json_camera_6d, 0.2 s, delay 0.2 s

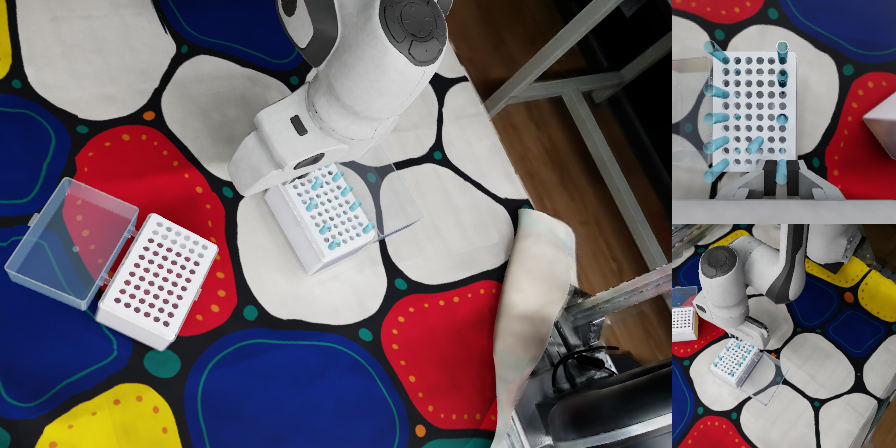R -47 -61 832, -40 38 83, -77 35 -53, 8. Camera 761, 40 -39 -83
{"arm": {"position": [-0.047, -0.061, 0.832], "rotation": [0.496, 0.854, -0.154, -0.770, 0.351, -0.533], "gripper": 0.008}}

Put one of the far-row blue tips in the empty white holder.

{"arm": {"position": [-0.019, -0.093, 0.771], "rotation": [0.494, 0.860, -0.131, -0.767, 0.360, -0.531], "gripper": 0.002}}
